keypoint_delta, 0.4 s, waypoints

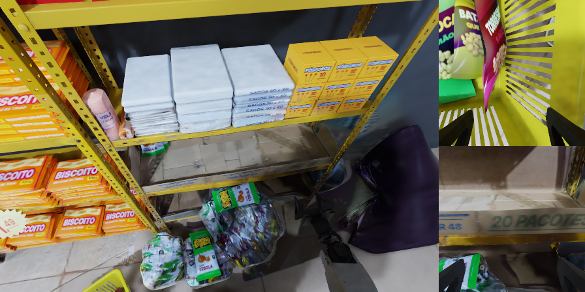R 333 774 334, -17 16 97, 99 0 17, 84. L -410 1196 -86, 8 93 36, 76 -29 58, 68. Base. Camera 1420, 0 80 60, 100 0 0

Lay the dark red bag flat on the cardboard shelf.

R500507499504501501495501499 L497528495499502490517497505
